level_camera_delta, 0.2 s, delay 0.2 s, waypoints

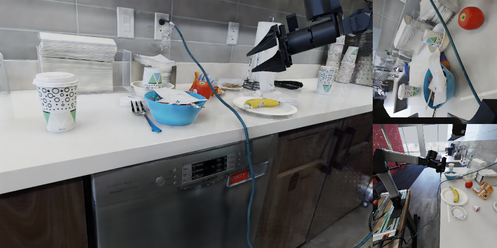R 184 53 659, -84 40 36, 49 85 20, 44. Camera 234, 3 35 94, 100 -8 0

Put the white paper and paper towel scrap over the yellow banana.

R461550483475510508504
